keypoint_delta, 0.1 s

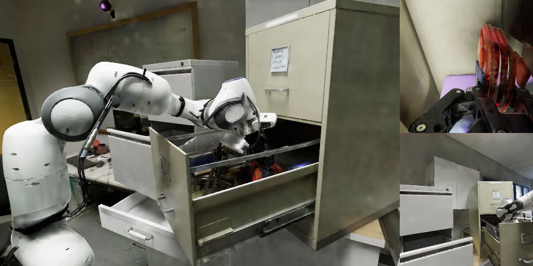R 221 334 740, 35 93 9, -33 3 94, 32. Camera 589, -1 24 97, 100 5 0

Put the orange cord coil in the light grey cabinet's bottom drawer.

R475429485491502531511499472
